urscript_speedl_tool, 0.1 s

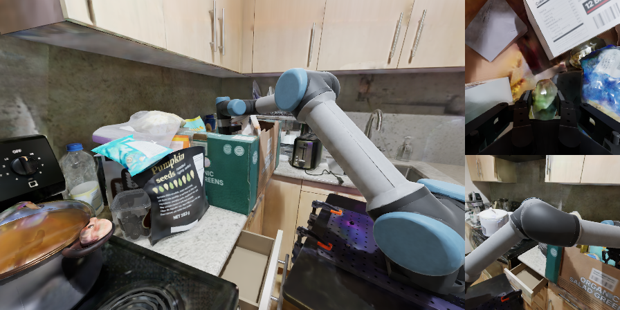R -27 318 983, 8 100 -6, -47 -2 -88, 35. Camera 885, 0 31 95, 100 -1 0

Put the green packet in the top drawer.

speedl(in_tool([0.001, -0.003, 0.004, 0.00, 0.00, 0.00]), a=5)
rq_move(215)
